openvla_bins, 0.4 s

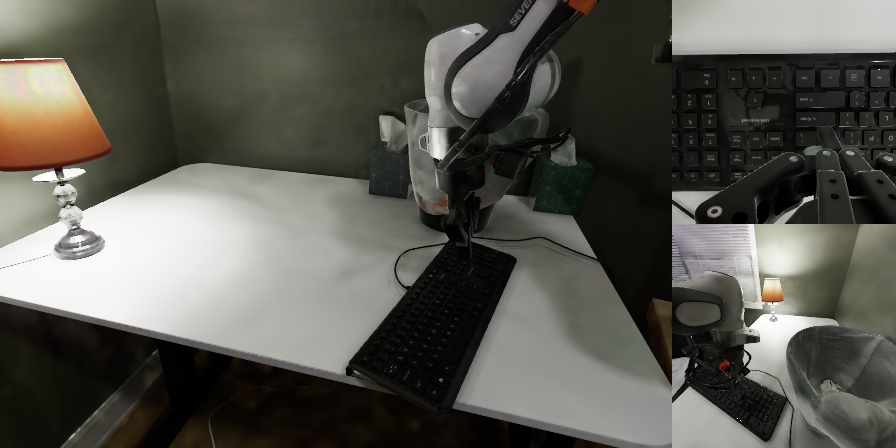R 218 47 689, 16 93 33, -54 36 -76, 0. Camera 420, 1 -90 -43

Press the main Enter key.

128 128 128 128 128 128 0
